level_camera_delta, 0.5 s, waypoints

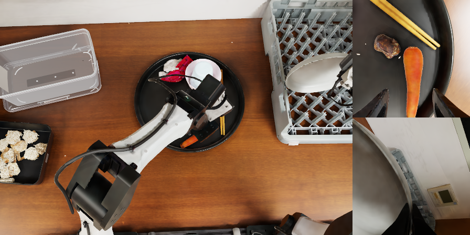R 435 607 392, -18 34 92, 44 -81 39, 3. L 82 807 294, 25 95 19, 59 1 -81, 48. Camera 893, 0 93 37, 100 0 0

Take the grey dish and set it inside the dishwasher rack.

R530509500503502500497 L508553502495502504507
